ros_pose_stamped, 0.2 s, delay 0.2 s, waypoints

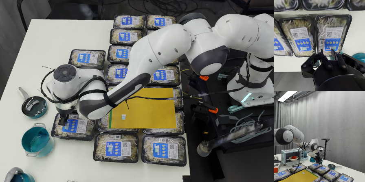R 810 211 98, 23 -1 -97, 2 100 0, 40. Camera 485 667 1036, 2 -54 -84, -100 -4 0
pose: {position: {x: 0.8099, y: 0.2112, z: 0.0981}, orientation: {x: 0.012, y: 0.993, z: -0.004, w: 0.118}}
gripper: {position: 0.0400}

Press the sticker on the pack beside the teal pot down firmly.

pose: {position: {x: 0.7469, y: 0.2139, z: 0.1957}, orientation: {x: 0.004, y: 0.994, z: -0.004, w: 0.112}}
gripper: {position: 0.0879}
